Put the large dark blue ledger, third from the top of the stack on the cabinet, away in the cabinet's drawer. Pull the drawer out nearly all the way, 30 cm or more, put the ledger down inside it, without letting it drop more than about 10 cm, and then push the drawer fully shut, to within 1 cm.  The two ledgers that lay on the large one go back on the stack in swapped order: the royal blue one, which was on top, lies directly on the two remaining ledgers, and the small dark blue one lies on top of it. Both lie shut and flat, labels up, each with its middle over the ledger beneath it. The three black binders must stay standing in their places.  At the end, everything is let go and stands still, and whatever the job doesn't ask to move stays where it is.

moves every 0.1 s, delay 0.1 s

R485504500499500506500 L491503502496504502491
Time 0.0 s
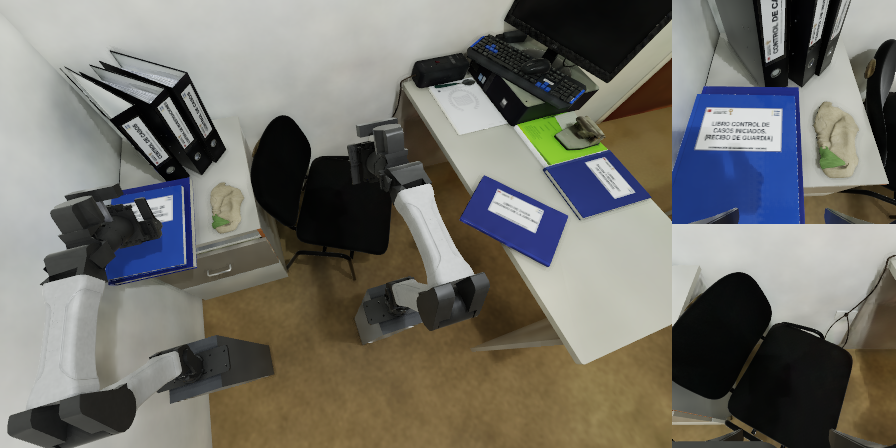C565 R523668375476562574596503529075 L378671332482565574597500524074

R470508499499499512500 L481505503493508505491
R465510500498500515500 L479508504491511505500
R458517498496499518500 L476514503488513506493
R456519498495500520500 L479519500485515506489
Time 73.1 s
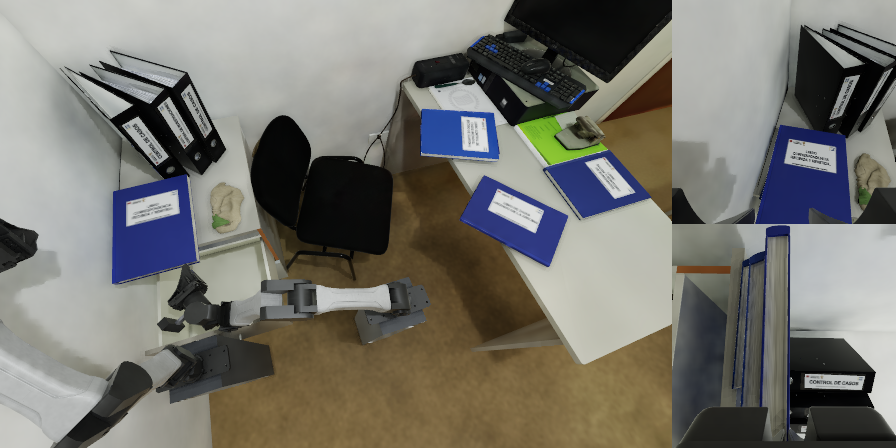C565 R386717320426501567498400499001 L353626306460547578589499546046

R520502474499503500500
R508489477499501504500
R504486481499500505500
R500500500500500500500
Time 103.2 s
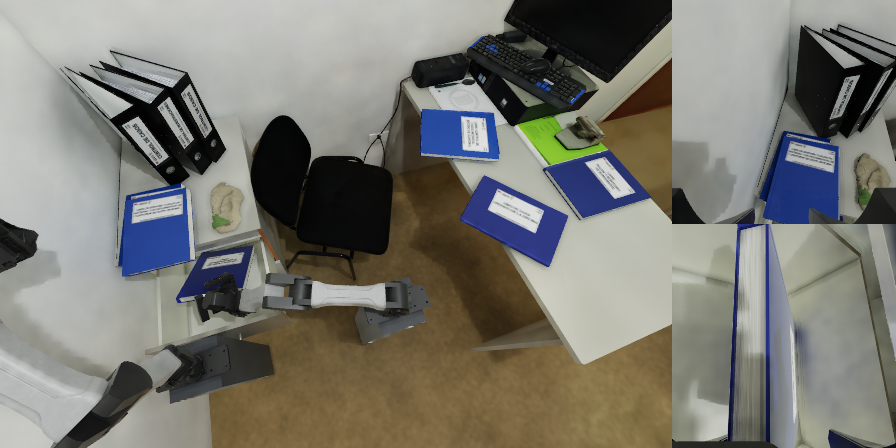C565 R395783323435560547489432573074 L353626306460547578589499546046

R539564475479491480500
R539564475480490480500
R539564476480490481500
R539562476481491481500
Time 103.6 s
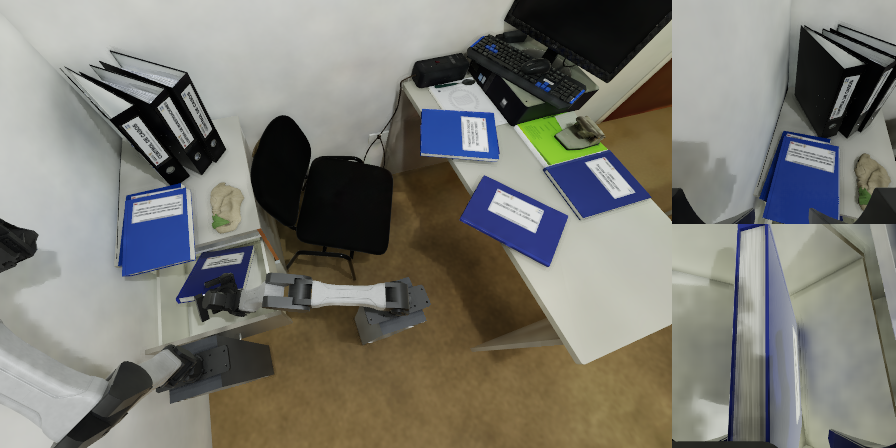C565 R395784322435562544489435575074 L353626306460547578589499546046

R538558479484491481500
R539558478483491480500
R537554476482492481500
R529544474481493485500
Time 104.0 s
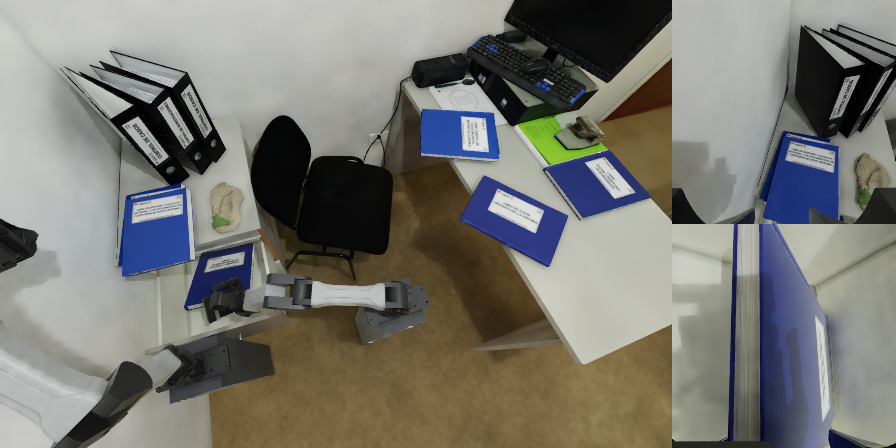C565 R402797319441573535481445581074 L353626306460547578589499546046

R517526475484493490500
R508513473484493494500
R503506475486494496500
R504505476486494496500
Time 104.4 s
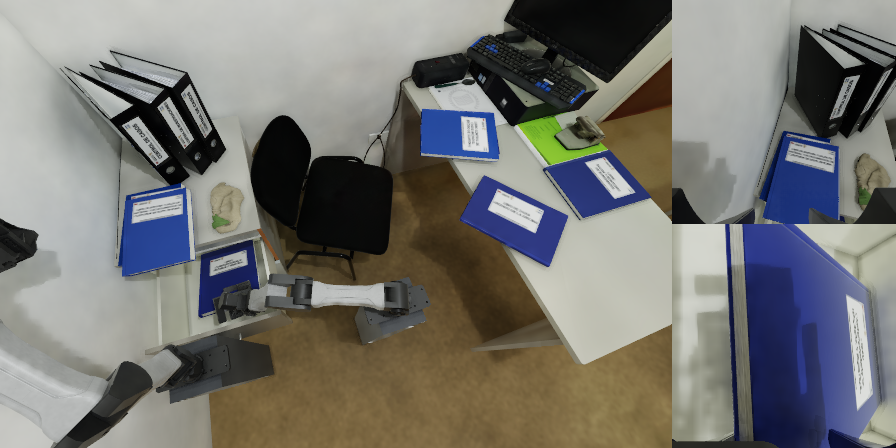C565 R408805316446580527477455587074 L353626306460547578589499546046

R503503479488494496500
R505501481489494496500
R506498482489494496500
R507496483489494496500
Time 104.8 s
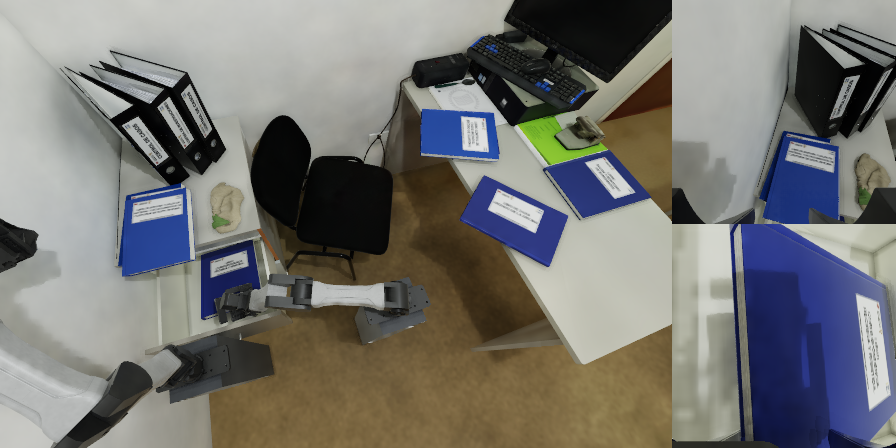C565 R411808313448583521476462590074 L353626306460547578589499546046

R504490485490495497500
R498484487491495498500
R494481485491494499500
R498487478491492497500
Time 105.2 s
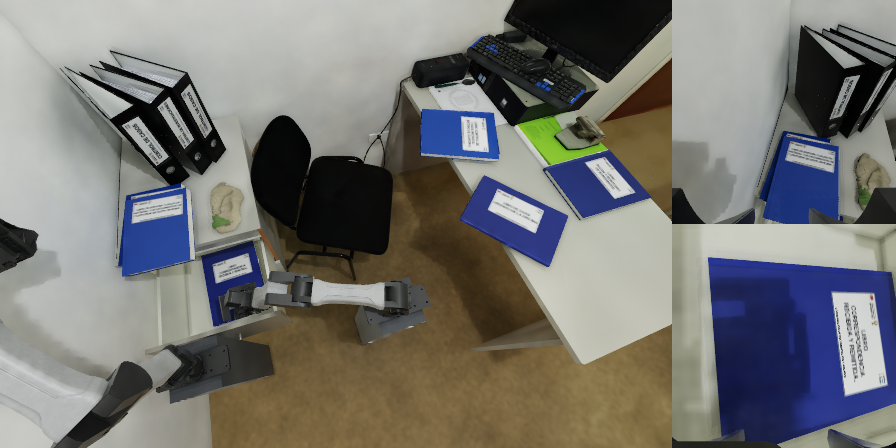C565 R411807316446582521480463591073 L353626306460547578589499546046

R506496473491491494500
R513504471491491491500
R516507471491491490500
R516507471491491490500
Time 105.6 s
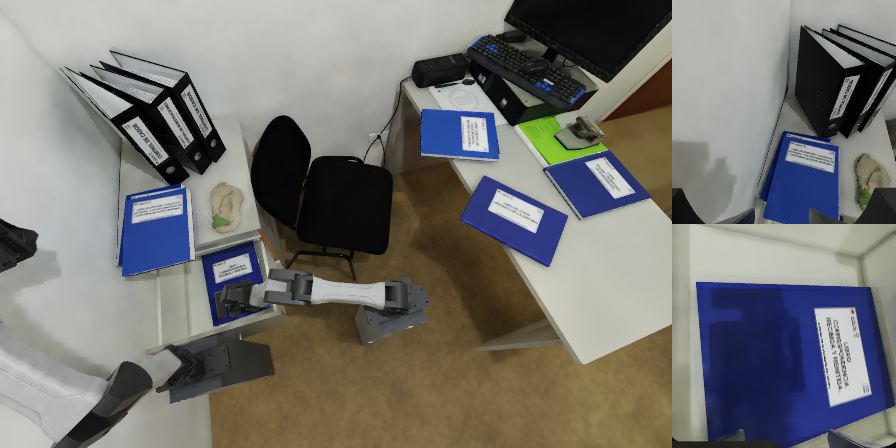C565 R408804317444580521481463591073 L353626306460547578589499546046

R516506473491491490500
R512504476492492492500
R508503480494493494500
R506502485495495496500
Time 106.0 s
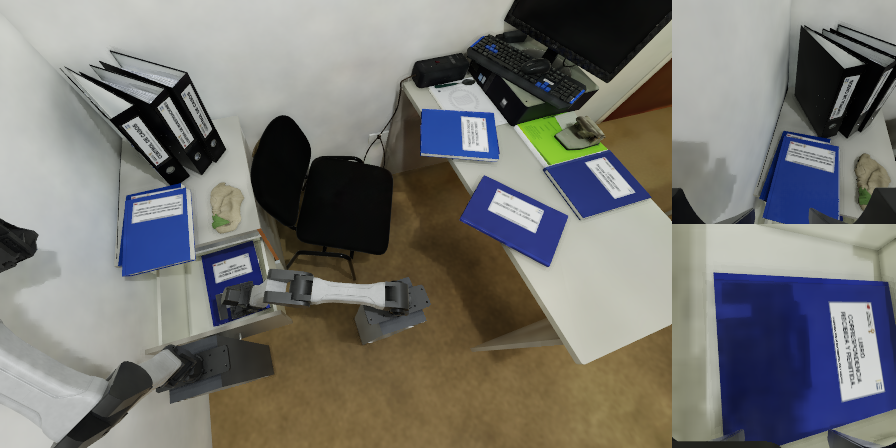C565 R411805312447584515476468592073 L353626306460547578589499546046

R506503492497497496500
R505504499499499497500
R503503502
R500501503
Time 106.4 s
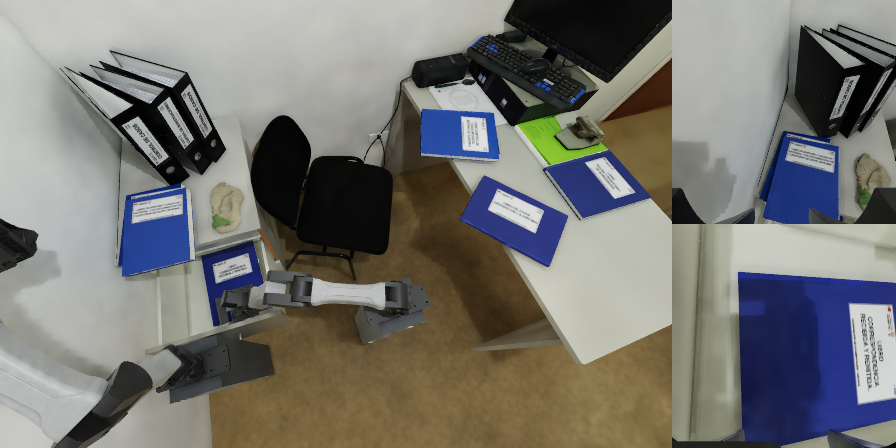C565 R412805309450586511472473592073 L353626306460547578589499546046

R498500503
R497500503
R497500502
R497500501
R498500501
hold
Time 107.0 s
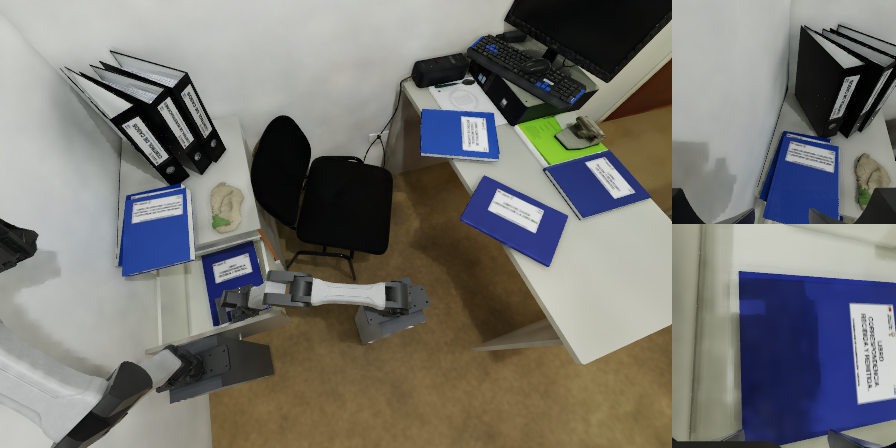C565 R412805309450586511472472592073 L353626306460547578589499546046

R500502501
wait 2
R501502500
R501503500
R501503501
R502488504502500501500
R503473507504500502500
R504460510506500503500
R495458509505500505500
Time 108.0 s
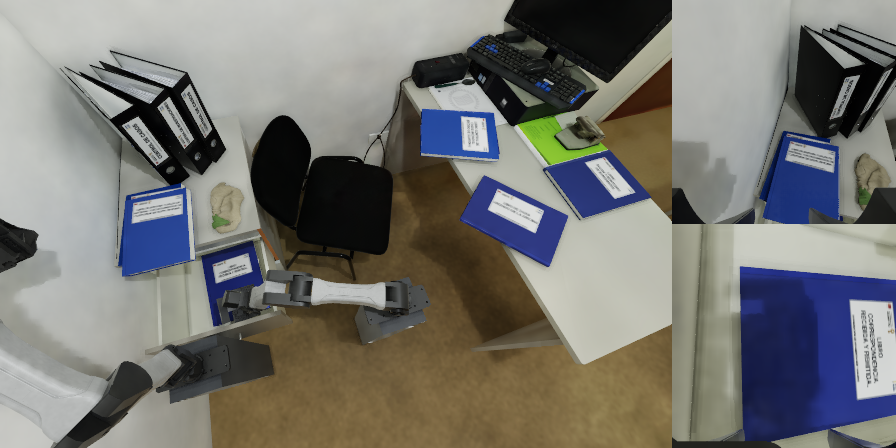C565 R417804310453587512470472591073 L353626306460547578589499546046

R483448511506500508500
R482444512506500509500
R491442514507500507500
R495456512506500505500
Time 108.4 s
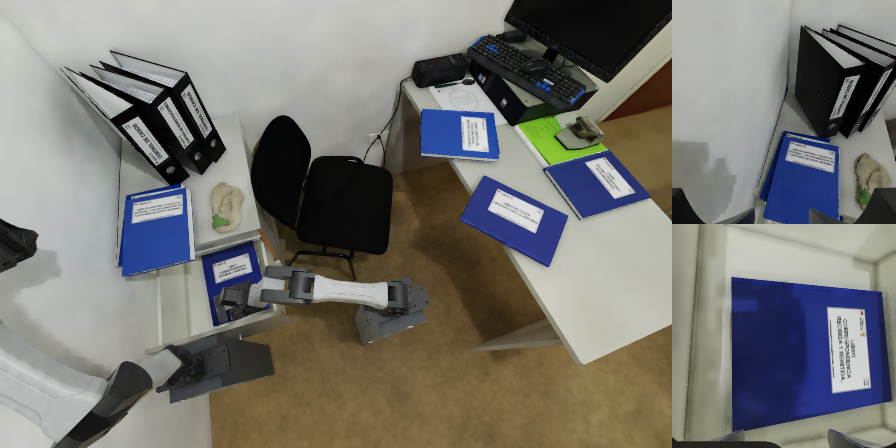C565 R414790312447584516471465589073 L353626306460547578589499546046

R496456514506500505500
R499456515507500504500
R504452516507501503500
R500459515506501503500
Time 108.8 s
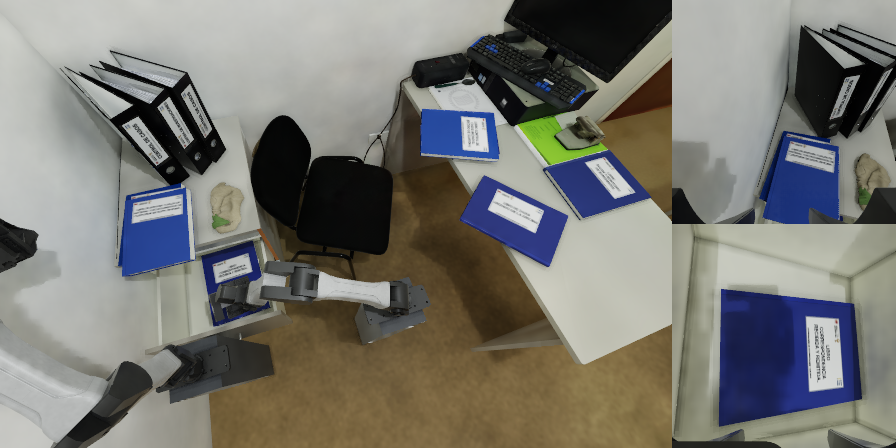C565 R414779314445581519471460587073 L353626306460547578589499546046

R499455516507500504500
R504454517508499504500
R511453518509498502500
R513449520512496502495
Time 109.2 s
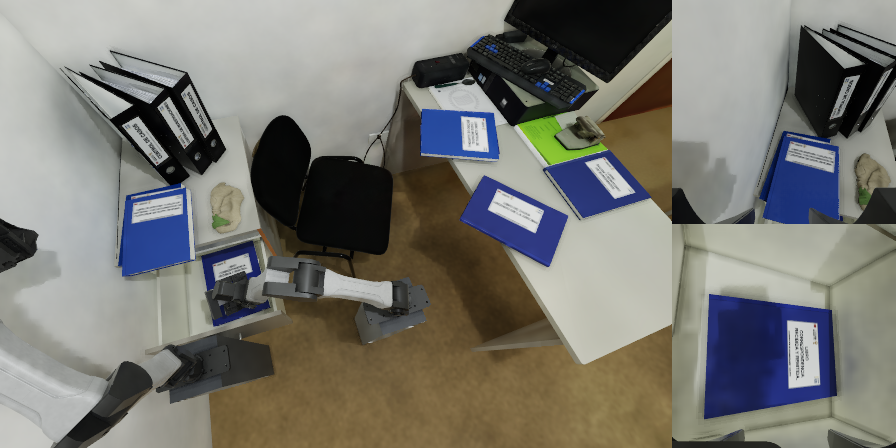C565 R415768317442578523470454583073 L353626306460547578589499546046

R513447521513495503495
R515449520514494503500
R517452520515492502496
R519453520516491502494
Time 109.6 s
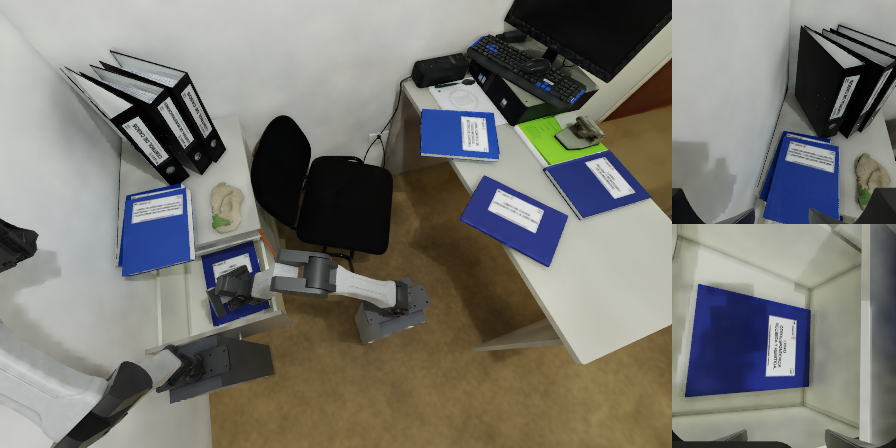C565 R419754320439574528465444575064 L353626306460547578589499546046

R521456519516491501500
R521454519517491501500
R520453519517490502494
R520453519516490502495
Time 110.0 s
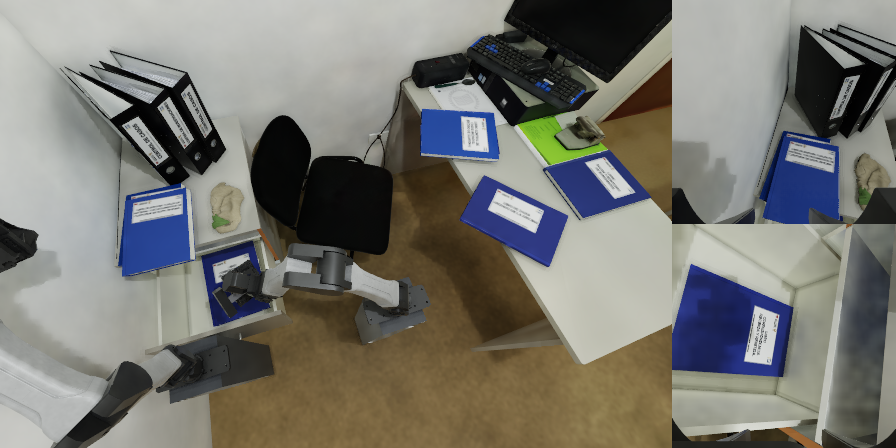C565 R426742324437571531457434562059 L353626306460547578589499546046

R521454520516491502493 L509509498496504502495
R522454521517491501500 L518517497493509504495
R522457519516492501500 L523523495491511506500
R524460522516494501500 L527524493490514507500
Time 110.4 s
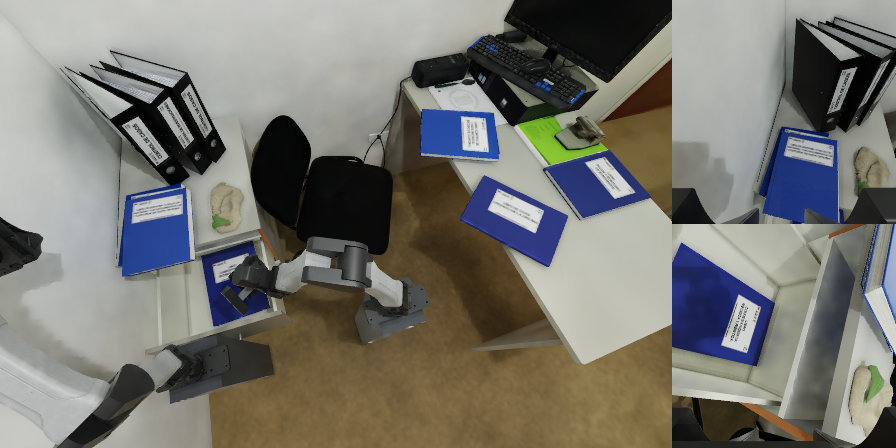C565 R432730328433565535452426547052 L356631306464551578591502540041

R526463525515496501500 L527524492490514509500
R527468525514497501500 L524523493490514508500
R529472529513500501494 L524525493489514508493
R529474531512503502494 L523525492489514508493
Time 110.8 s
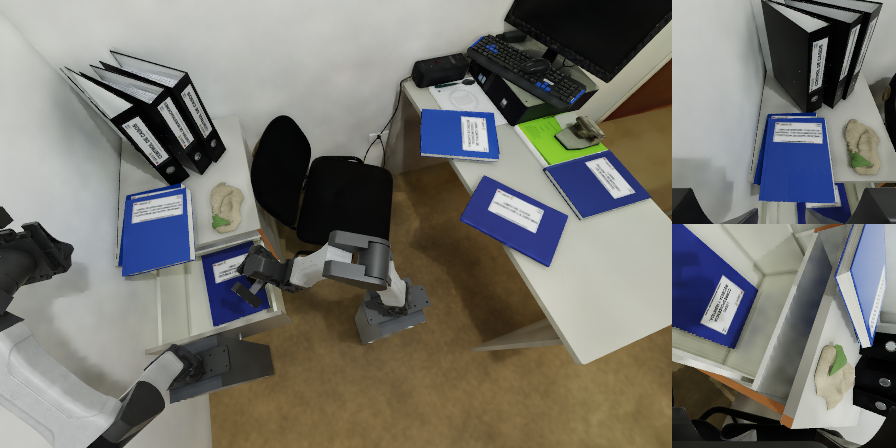C565 R440720334430560540452420536048 L365637304472554579596512526038

R529477532511504502500 L523527492488513507495
R530480535510507503500 L523527490488513507500
R531482536509509504500 L523527490488512507495
R532484538508511505500 L523528489488512507500
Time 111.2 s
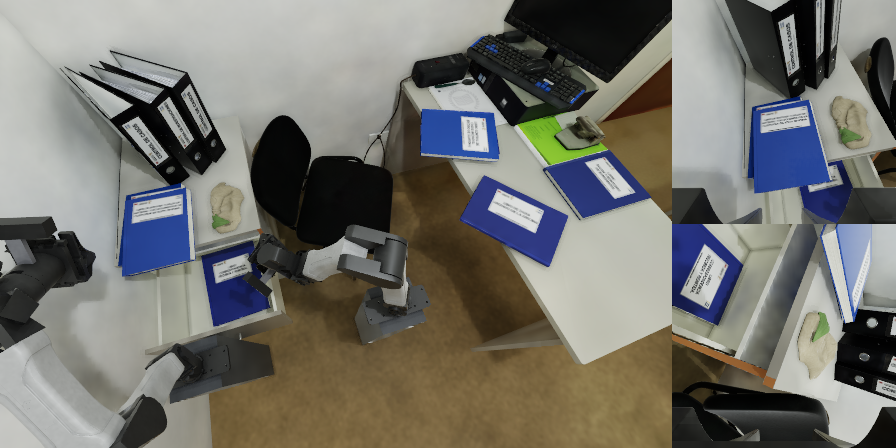C565 R448715344432554549455416531047 L373644303480560578597521509030

R524487527506509504500 L515521491490508505500
R524486527505509504500 L514520490490508506500
R525486529506510505500 L515522491490509506500
R531486536506512505500 L521527490489511507500
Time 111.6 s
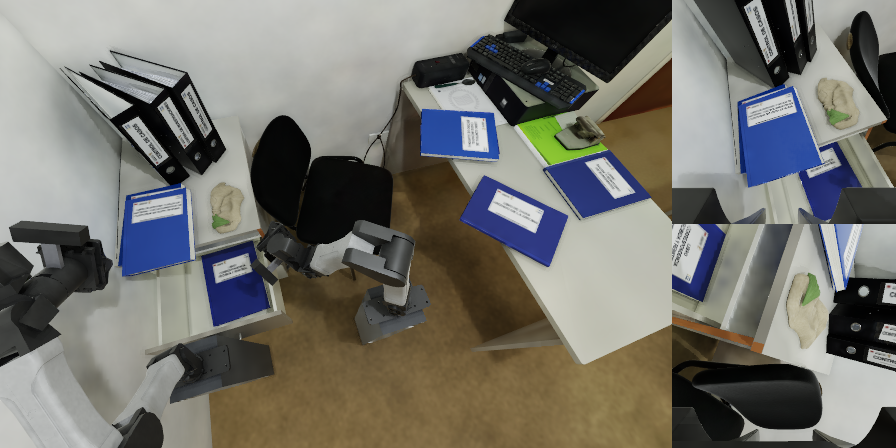C565 R454712353435549557461413530047 L379650301485565575596526497028

R527489529505510504500 L515521490491508505500
R526488528505509504500 L513520490491507506493
R527487527506509505500 L514521490490508506493
R531486534506511505500 L519527490489511507495
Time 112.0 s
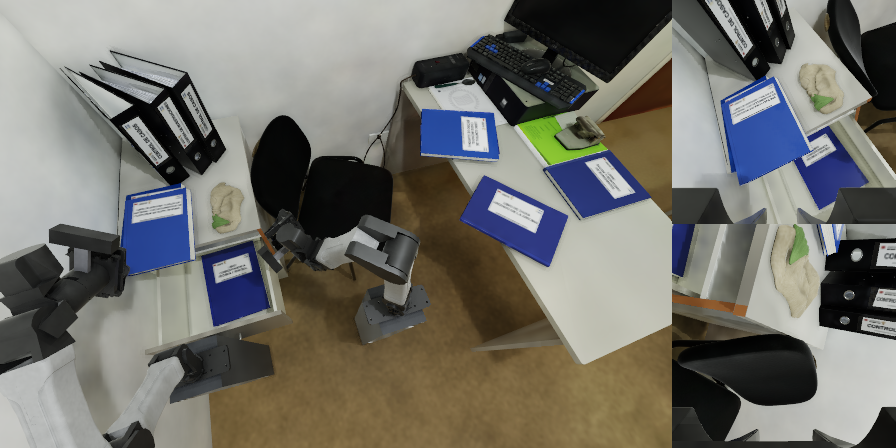C565 R462710362440545566467411530047 L385656300490569571594531483016

R526488527505509504500 L513521490491507505500
R526487526505510504500 L511521489491506506495
R527487526506510505500 L513521490491507507495
R532488532506512505500 L519525490489510507500
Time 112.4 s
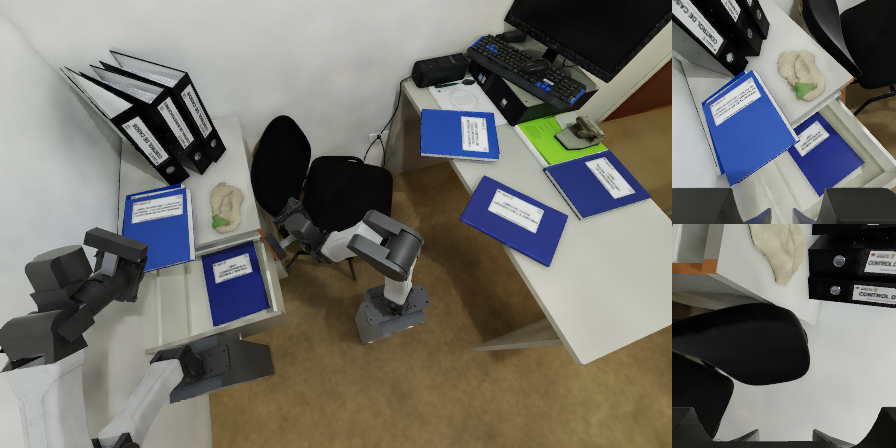C565 R468706371445539574473408528047 L391662299495574567589534469014

R528491526505510504500 L512520490491506505500
R527492526505509503500 L510520490491505505500
R527494526505509503500 L512521489491506506500
R532495532505511503500 L518526489490509507500
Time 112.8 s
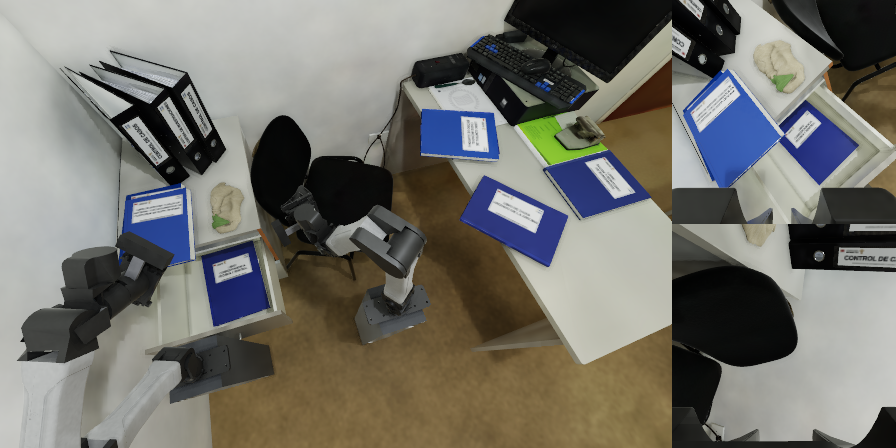C565 R476702380451531582481405525047 L397668297498579561583536457015

R525500525503509502500 L512520489492505505500
R524500524503509502500 L510520490492504506493
R524497526504510502500 L512521490491505506493
R529494532505512503500 L518526490489509507500
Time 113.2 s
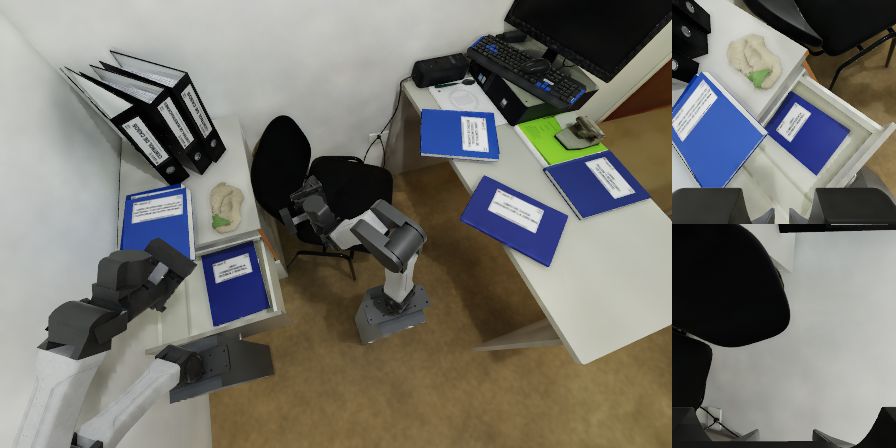C565 R484701388459528587486404524047 L404673295501583556576536445003

R536493535505515504500 L519530489488510508500
R538494533506516503500 L519530490488510509500
R535496528505515503500 L517528490489509508500
R538500525504516502500 L517529491491509507500
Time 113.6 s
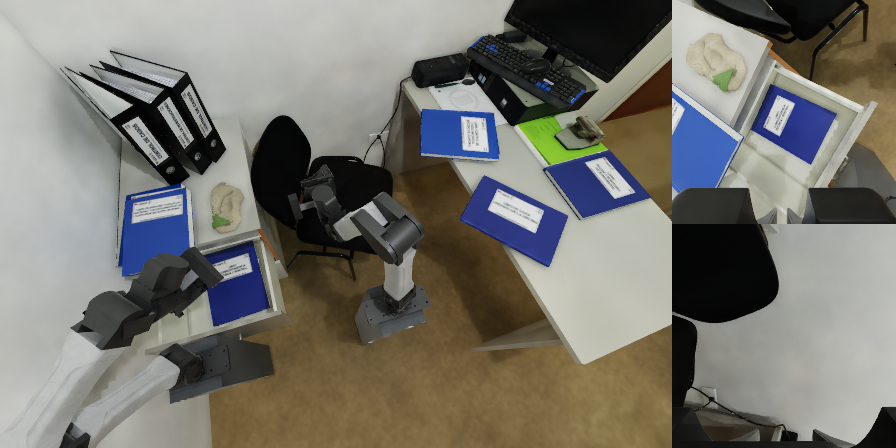C565 R495700399472522594492402520047 L412682293502589545563534430008

R541501522504517501500 L517532491491509507500
R540502519504516501500 L517531493492508506500
R541504517504517501500 L518534495493507505492
R543505516503518500500 L519536497495507504492
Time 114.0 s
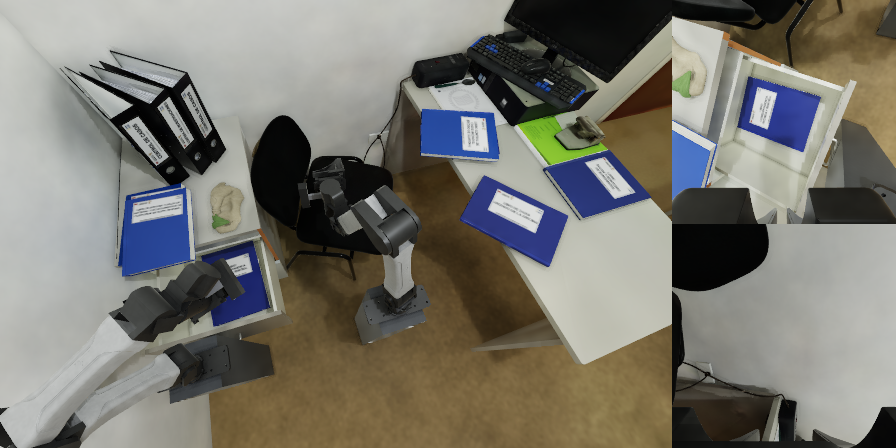C565 R507700404487518597496402518047 L417692289500594535552530420000

R542505514503518500500 L519537496496507503500
R543505513503518500500 L519539497496506502500
R543505512503518500500 L519539498497505501500
R543506512503518499500 L520542498497505500500
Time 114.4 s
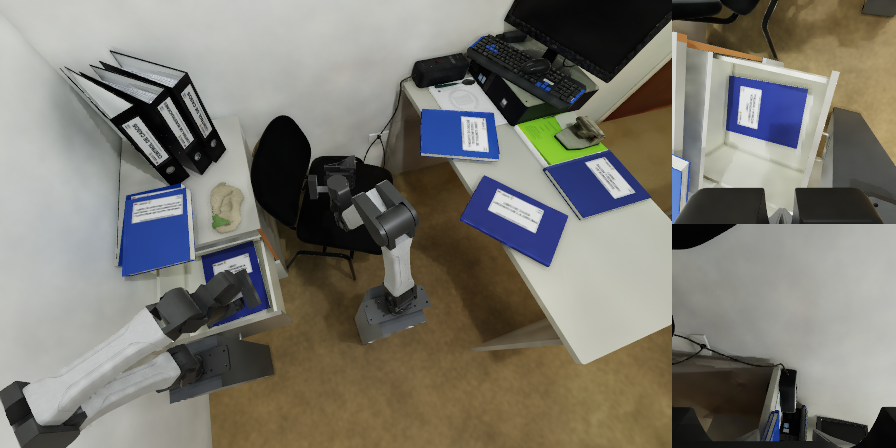C565 R519702409504516599498401516047 L422704287498596529543527414000

R533505509502514499500 L517531499498504499500
R532505508502514499500 L518532498498504498500
R534505508502515500500 L520534498498505498500
R539507510502516500500 L521543495496506499500
